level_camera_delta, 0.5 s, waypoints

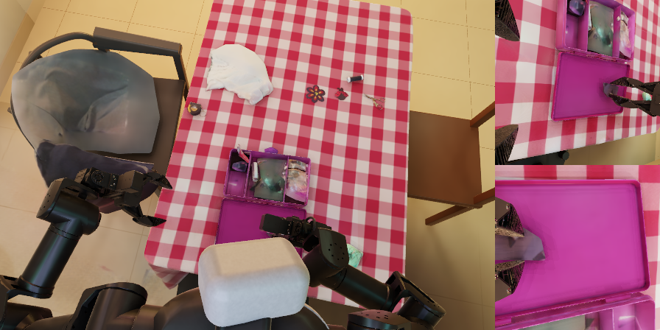R 110 1193 219, -32 93 20, 23 -13 96, 27. L -210 1069 271, 70 71 -7, -10 0 -99, 92. Camera 1233, 1 94 35, 100 -2 0

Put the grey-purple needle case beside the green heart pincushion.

R553461490498474499477 L500500500
